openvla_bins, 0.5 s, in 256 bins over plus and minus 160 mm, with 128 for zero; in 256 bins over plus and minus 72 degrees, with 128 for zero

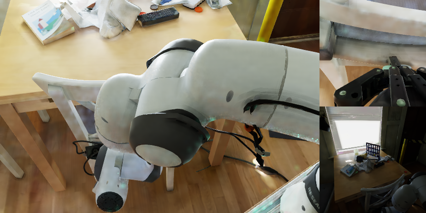R -154 172 1064, -7 -23 97, 98 -19 3, 0. Camera 651, 0 -63 -77

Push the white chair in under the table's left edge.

127 117 130 128 127 126 0
